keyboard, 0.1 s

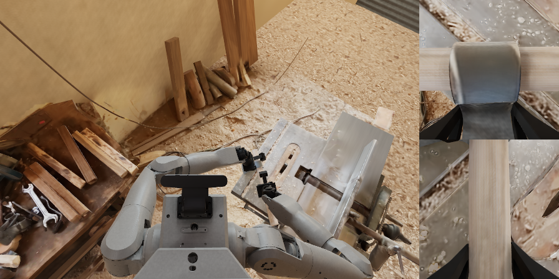R 351 1365 486, 11 85 52, 97 -20 13, 39. L 290 1370 618, 46 89 8, 14 1 -99, 46. Camera 1397, 2 86 50, 100 -3 0

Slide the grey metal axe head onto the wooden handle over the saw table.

R> x39 L> r1 w1 x40
